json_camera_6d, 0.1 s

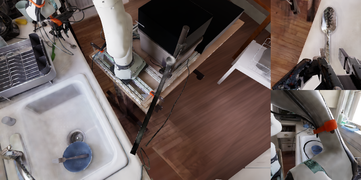R -477 -358 1123, 16 53 83, -63 71 -33, 31. Camera 918, 0 -43 -90
{"arm": {"position": [-0.477, -0.358, 1.123], "rotation": [0.764, 0.471, -0.441, -0.627, 0.706, -0.331], "gripper": 0.031}}

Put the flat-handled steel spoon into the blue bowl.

{"arm": {"position": [-0.471, -0.349, 1.133], "rotation": [0.756, 0.483, -0.441, -0.637, 0.696, -0.331], "gripper": 0.030}}
